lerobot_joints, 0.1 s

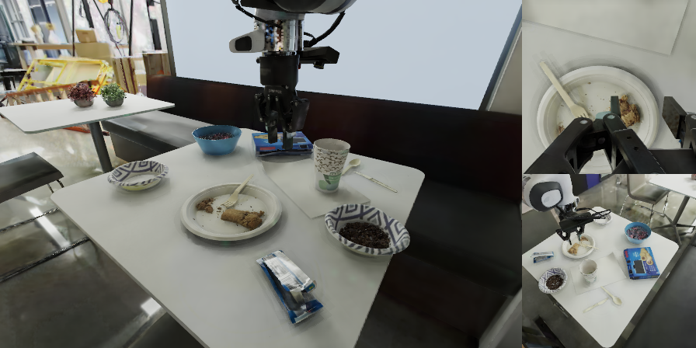R joints 5 23 -1 -123 0 144 -70, 554 41 164, -5 -1 -100, -96 27 4, 46. Camera 268 471 345, 55 -70 -45, -79 -62 0
{"j1.pos": 4.9, "j2.pos": 23.1, "j3.pos": -0.5, "j4.pos": -123.0, "j5.pos": -0.2, "j6.pos": 144.2, "j7.pos": -70.5, "grip.pos": 52}

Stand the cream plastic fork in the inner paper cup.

{"j1.pos": 2.6, "j2.pos": 30.4, "j3.pos": 0.5, "j4.pos": -116.0, "j5.pos": -1.3, "j6.pos": 145.5, "j7.pos": -78.8, "grip.pos": 53}
